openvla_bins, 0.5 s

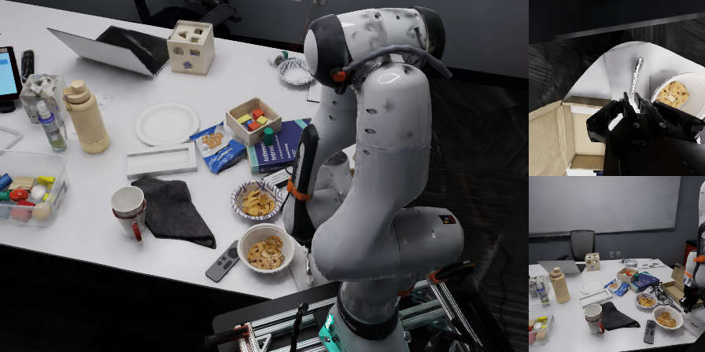R 132 191 1286, -3 68 73, -99 9 -12, 21. Camera 1159, 1 -66 -76

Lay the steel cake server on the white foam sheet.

123 134 135 140 139 158 63
